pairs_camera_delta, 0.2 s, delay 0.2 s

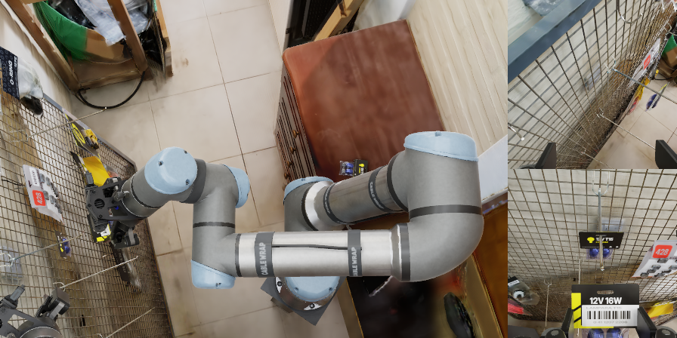R -299 114 1275, -54 37 75, -31 -92 23, 57. L -392 267 1120, -39 -7 92, 58 -80 18, 87. Camera 1764, 0 -24 -97

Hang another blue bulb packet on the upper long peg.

R: position x=-22 y=+9 z=+6 rotation rx=-0.1 ry=+0.1 rz=+0.0 grip=-1
